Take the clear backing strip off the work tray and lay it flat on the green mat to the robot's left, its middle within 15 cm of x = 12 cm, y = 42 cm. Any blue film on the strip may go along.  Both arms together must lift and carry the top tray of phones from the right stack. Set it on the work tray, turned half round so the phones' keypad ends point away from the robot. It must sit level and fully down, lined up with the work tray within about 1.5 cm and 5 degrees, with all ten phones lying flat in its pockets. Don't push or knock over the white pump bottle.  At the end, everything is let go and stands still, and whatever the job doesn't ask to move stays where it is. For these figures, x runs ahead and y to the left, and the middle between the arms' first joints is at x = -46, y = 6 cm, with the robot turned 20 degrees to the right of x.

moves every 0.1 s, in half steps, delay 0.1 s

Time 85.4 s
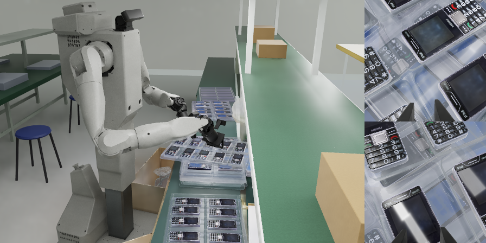C520 R552688671548574548572499431025e424662615 L523689702541570442421496439015e450666828

R358508537503602503500e360536500 L724482506513630495500e819288518
R357508539499612504500e363560550 L731484491515644495500e821298470
R350512557500622506500e362592618 L736482489517648494500e811308438
R357516556502604510500e383580606 L733480496521644492500e794316425
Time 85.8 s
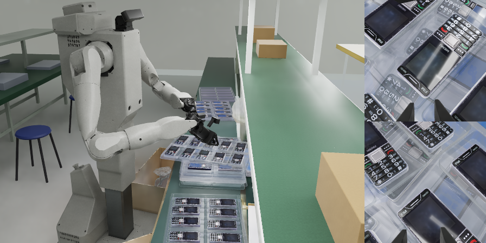C520 R547686675564569535549498413025e414666616 L531688695528567431409496458015e468659830

R357520580502610512500e392598665 L735480480523648492500e790326386
R364516600502614512500e400606724 L736480463526652490500e787336347
R378514608502604512500e408604757 L727480451528640490500e768348324
R387512618505592513500e410596790 L719480440530630489500e751362307
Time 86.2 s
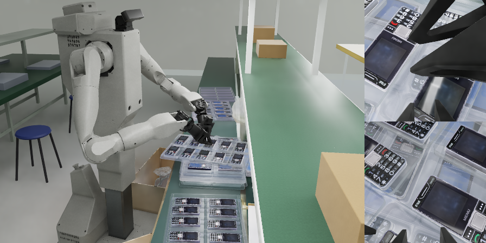C520 R541687680573567514520497402025e406673625 L539689688513564424402496480015e481654826

R399514620507572514500e418578772 L706482436530616489500e728374302
R500500500500500500500 L500500500500500500500
R500500500500500500500 L500500500500500500500
R498504507503492503500 L509482501
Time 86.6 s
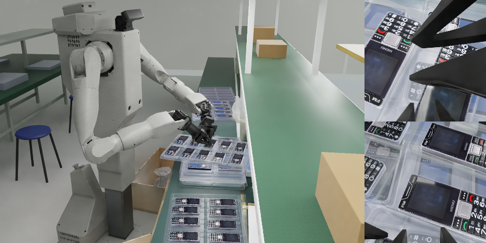C520 R541687678576565500506494400025e404677634 L539690685505564423401494489015e486652823

R496502501 L505494502
L510498505
L510498505
L511498513
L513498523
R497500497e509484465 L518496544
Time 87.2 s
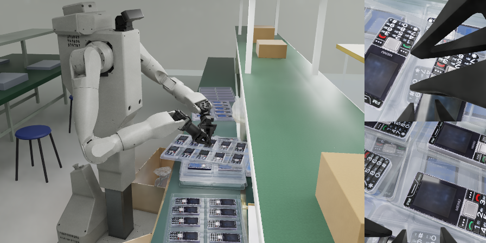C520 R540687679575566503508495400025e404676632 L539689685505562422401494490015e485652824

R493500492e508478452 L525494563
R484496474 L547492577505506496500
R476492464 L561496580509514497500
R459500487500506500500 L579496552513518495500
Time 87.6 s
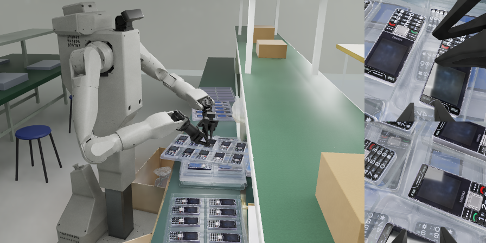C520 R538687678575566504510495401025e404673626 L541687695499562422400493495015e486647830

R468508499501506502500e482492481 L579488524510512492500
R459512517501506504500e481496490 L577480502507514491500
R477500508 L549486495504514494500
R486490507500512500500 L552496479506518494500
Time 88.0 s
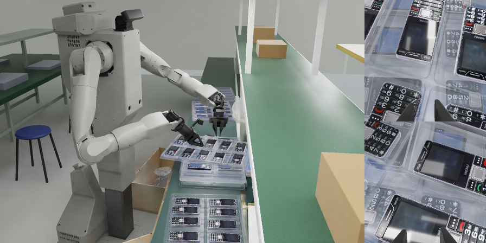C520 R530690680573568504508497400025e400672623 L553685701494567426400496505015e493641829

R489500517503508501500 L542498481505514496500
R480506539506510504500 L554500468508518493500
R486502533505506502500 L547486470504514494500
R490500542505510502500 L554486450505516490500
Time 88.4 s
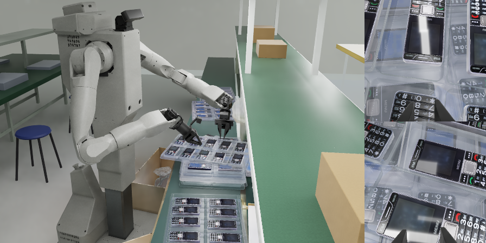C520 R528688681573568497499496400025e398675629 L560687696484571431402497519015e502639819

R493500551504514505500 L546490434507524491500
R496500559506518504500 L535502426507518491500
R497500573510516505500 L524490419501508496500e527510416
R494508566508512504500e471534661 L517492434e511514436
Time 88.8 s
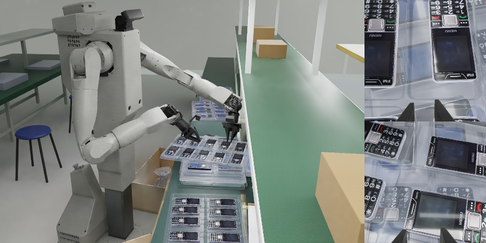C520 R527687689572569491490498400025e397680644 L566687685479575437405500532015e510638805

R496508559506510504500e477522642 L516514456
R498516552506506504500e483512604 L506532476
R498520541505502502500 L507536495
R499524515 L510530503
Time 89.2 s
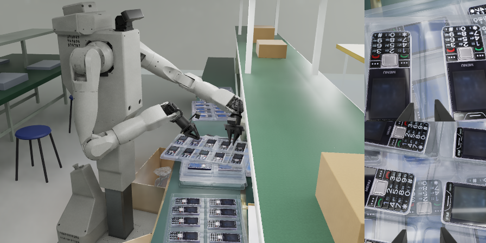C520 R526688700570571491486501401025e394684666 L567688676478574436406501533015e512640795

R499524496 L508530505
R499520492e490500512 L508524505
R501518496e487502522 L505520502
R497516499 L503516501
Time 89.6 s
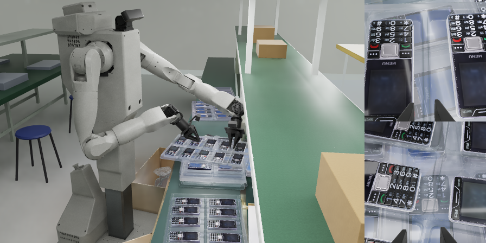C520 R527692699570570489485500401025e393684667 L569692676479574436405501532015e511641794

R498516505 L507514502
R499510503 L508508504
R500508500 L508506504
R500504500 L505504502
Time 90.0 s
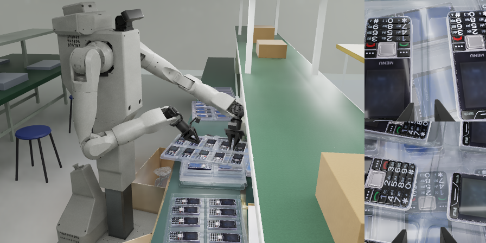C520 R527694699570571489485500401025e391685669 L568694676479574436405501532015e511642794

L505502502
L506504504
L503502503
L503502503
hold
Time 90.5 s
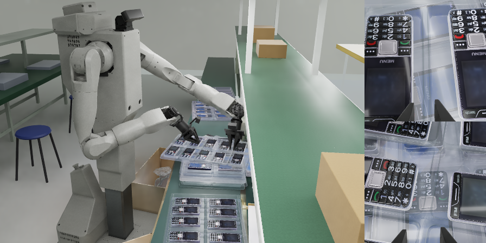C520 R527694699570571490485500401025e391685669 L569694676479574436405501532015e511642794

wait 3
R502506499 L496506499
R503512497500502500500 L489514498
R504518499e495500515 L489520498498502501500
R504520499 L489526498
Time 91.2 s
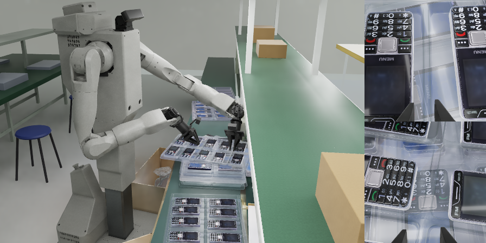C520 R527696699570571489485500401025e391685669 L569696677480574436405502532015e510642794

R499522503 L492524496
R501520502 L497524497
R500512500500500500485e492500513 L499516496500500500493
R499510498498500501485e492500518 L499508496500500500493
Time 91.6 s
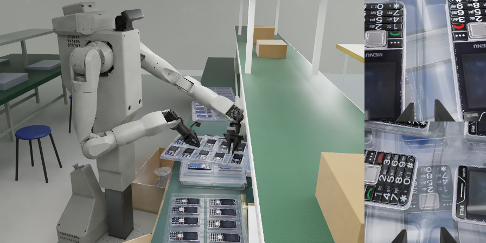C520 R527699700570571489484500401021e390685670 L568700677479574436405501532014e509644793

R496510501500502500492 L501506496
R499510503 L504508494
R500506500500500500490 L502506495500502500492
R500502500498500501490 L498500494500502500492
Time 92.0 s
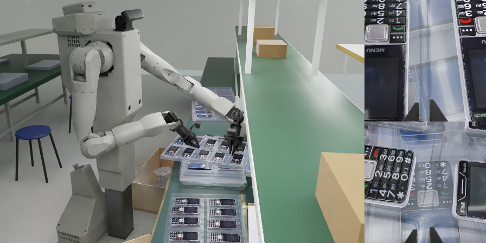C520 R527701699570571489484500401008e389685672 L568702676480574436405501532006e509644792

R500500500498500501493 L497500497
R502500499500500500493 L497500497
R502500499500498500493 L497500497
L497500497
L497502497
L495502498
L497500497
hold
R498494501501498502493 L497492499
R498486501501494502493 L497486499
R499480503501486502493 L500480500
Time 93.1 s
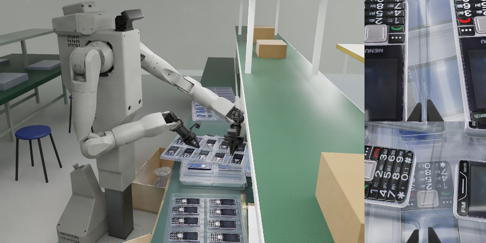C520 R527701699570571489484500401007e389685671 L568702676479574436405501532004e509644792

R501474504500482500493 L498472501
R499458504501482497493e508498469 L497456503498500501496
R500442506501484497493 L495440504496498501496
R491446503503484497493 L489446510496490501496
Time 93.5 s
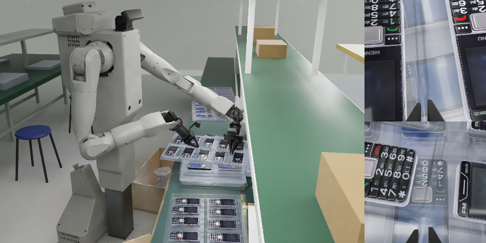C520 R526699698568573494493498400007e389684665 L568700678481576438404501530005e509644794

R485458499504478494493 L487458517494482502495
R474476492505476496493 L479476525494474502495
R464488494504476499493 L476488532495470504495
R466492495504476499493e497470386 L478492540497468503496
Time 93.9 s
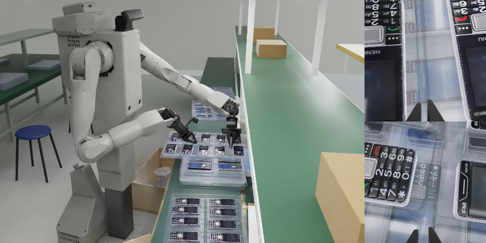C520 R522693695570572503506498400007e390682649 L567694681492575435401502515005e506645802

R472490489504476499493e506462381 L481492541497466503496
R486484479501476497493e518454379 L489486540496466501496
R493480475501478496493 L495484538496466499496
R501484478501478496494 L496488542496468501496
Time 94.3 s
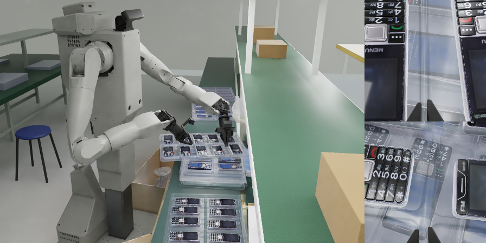C520 R517694693567573515522499403006e390676630 L564695689507575434400501491004e496650812

R507486478501480496494e536444400 L499492543496468501496
R513486483501480497494e547436400 L502492546496466501496
R522482477501478497495e551434407 L505490543498464501496
R531480474501474496495 L511488541497464499496
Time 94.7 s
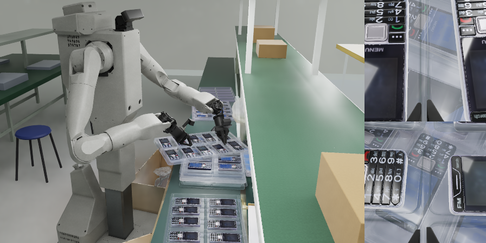C520 R516694691564573525536500407005e396666613 L563695697521575438405500468004e486656817

R537482474501474496496 L514488538497466499496
R538484476501472496496 L512492538497466499496e460520508
R539486477501470496496e562426435 L510494539498466501496e465518509
R544482480501468496496e567424439 L511488536497466499496
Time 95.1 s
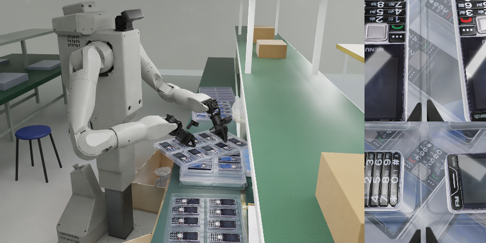C520 R521695687557573538555501416004e404656600 L565696704536575445416500446004e476662818

R552478479500464494496e571426449 L514484539497464499496
R559480474500460494496e572430459 L516484537497462497496e457528488
R561480474501458496496e573434467 L512486534497462497496e464522490
R562478477501458496496e573442478 L508486533497464497496
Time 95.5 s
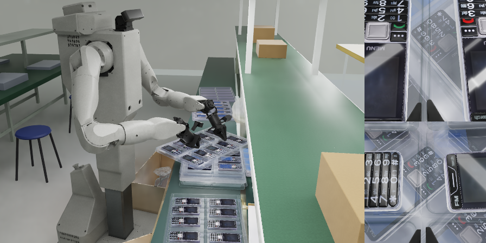C520 R526695685547573550571502430004e415645593 L565696711547576455431500427004e467668815

R563478479500460494496e574450488 L511482536496464495496
R560478483501462496496e571458496 L505484532498462494496e459526475
R553478487501466496496 L501486532499464496496e465520479
R549480495502468495496 L496484531499464496496
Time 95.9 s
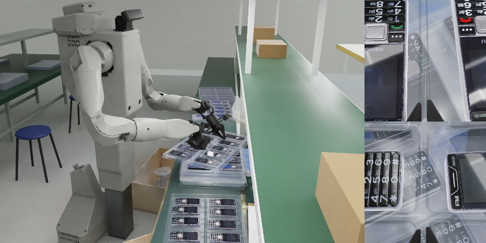C520 R534695681531573561588502452004e427637591 L564696717557575468451500413004e458673810

R548480497502466495496 L495484534499464496496
R544482497503464497496 L487488528497462499496e453524460
R542484498503466497496 L483490523497464499496e456522461
R539494501502472495496 L485498523497468497496
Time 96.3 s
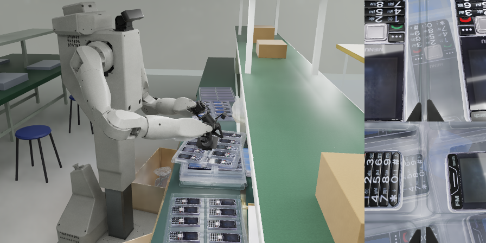C520 R540695680515572567597503475004e438633594 L561696722563575483474500404004e449678802

R535506502502474495496 L487510522499470496496
R521518505502484495496 L493526515499482498496
R513526508503496497496 L502532510499492498496
R509520507 L507526508e487504492
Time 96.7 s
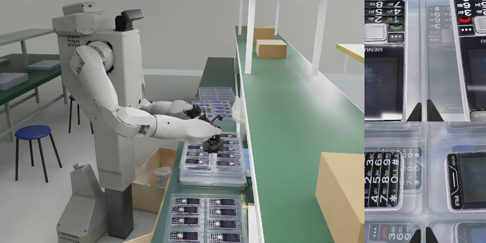C520 R544699679505573569599503490004e445632598 L558700724566575492489500401004e441681796

R508514510 L509518512e485504488
R508510510 L507512512
R505508509e499514509 L505510509
R505504507501500497514 L505508509501500502514
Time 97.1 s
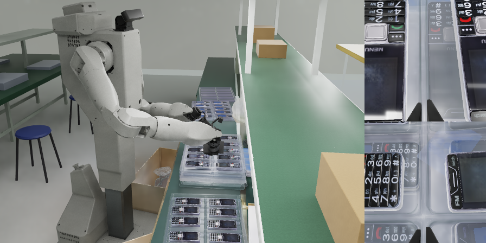C520 R545701679505572569599502490004e446633599 L558702724567573493489500401004e439682795

R503504508501500497512 L503506509501500502512
R507500508503500497510 L502506510501500502510e495502498
R505498509 L502504512e495502498
R503498508 L503502508
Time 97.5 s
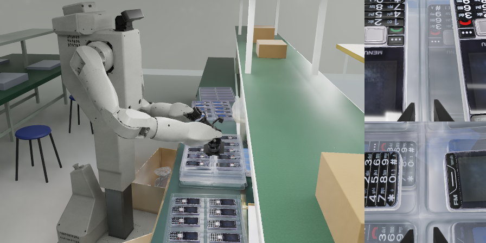C520 R545702679506572569599502490015e446634600 L559702724568573492489499401014e440682795

R502498506 L500504506
L500502506
L501500504
hold
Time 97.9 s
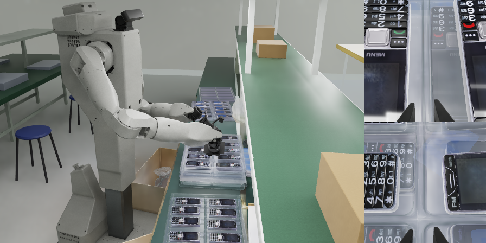C520 R546702679506571570599501490015e446634600 L560702724568573492490499401015e439682794

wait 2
R500492500 L501492502
R500486500 L500486500
R499466498 L500464500
R499448498 L502444499
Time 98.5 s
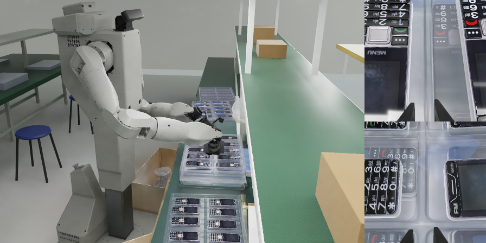C520 R545701681506571570600501490015e446634600 L559702725566574493489500401015e439682794

R504436482 L493432498e481508460
R505432468 L482436498e470510453
R501446451 L460448495
R495460440 L445462495
